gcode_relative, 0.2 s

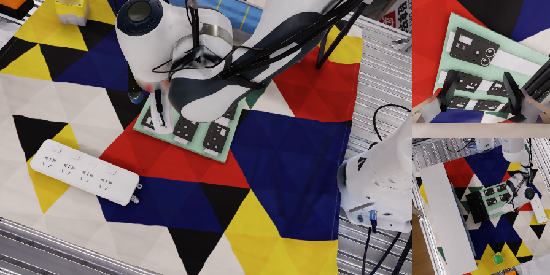R 499 -5 65, -13 -23 -96, 41 -90 15, 65. Camera 399 423 743, -1 -49 -87, -94 -30 18

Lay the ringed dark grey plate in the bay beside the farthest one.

G91 G1 X1.2 Y3.3 Z0.4 A-5.4 B6.6 C13.1 S66.4
